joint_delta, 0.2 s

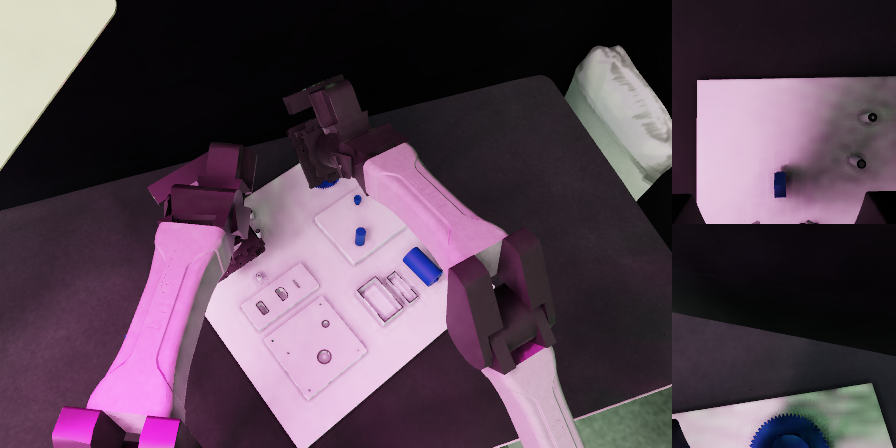R joints 11 148 132 -30 0 0, 620 -128 30, 67 14 -73, 20 -98 0, 50. L joints -24 139 130 -62 -16 -41, 478 56 54, 38 14 -91, 34 -94 0, 32. Camera 144 8 757, 45 -15 -88, -31 -95 0

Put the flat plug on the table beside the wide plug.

R500500500500500500499 L501499502498498500499
